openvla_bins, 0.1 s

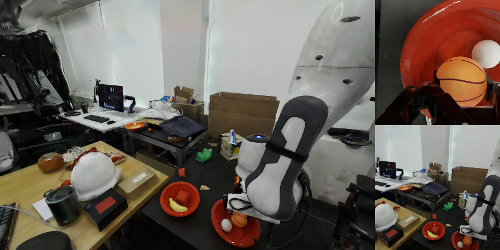R 197 356 509, -1 93 36, -95 -13 30, 54. Camera 563, 1 -93 -36

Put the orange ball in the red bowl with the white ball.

128 127 128 130 128 126 198
